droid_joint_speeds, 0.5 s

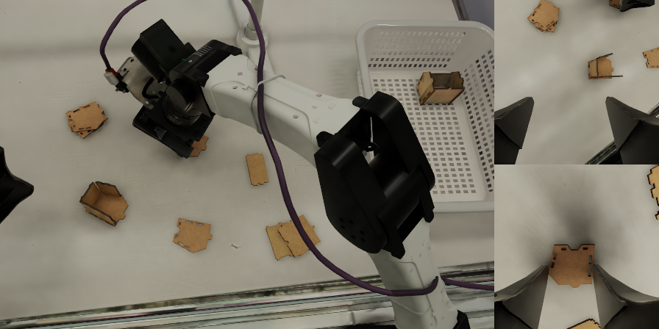R joints 45 133 106 -45 -5 -17, 346 43 16, 15 28 -95, 88 -47 0, 51. L joints 11 49 45 -47 34 26, 224 269 170, 61 -44 -66, -49 -86 13, 82. Camera 21 5 719, 37 -9 -93, -2 -100 9

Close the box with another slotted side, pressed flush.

[-0.03, -0.23, -0.21, 0.21, -0.06, 0.29, 0.54, -0.18, -0.10, -0.34, 0.74, 0.32, -0.34, 0.05]
